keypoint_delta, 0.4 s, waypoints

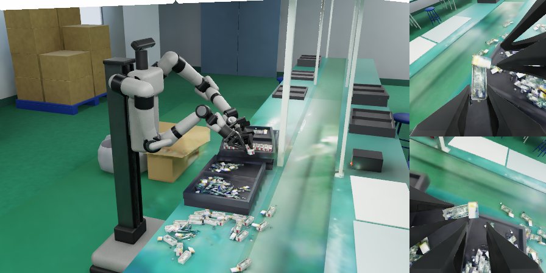R 179 657 1655, 75 63 -18, -6 -20 -98, 30. L 214 692 1703, 25 47 -85, -97 11 -23, 26. Camera 875, 0 34 94, 100 0 0

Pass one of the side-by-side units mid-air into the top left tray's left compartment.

R452507378502499500493503489 L507487585543508514519513522
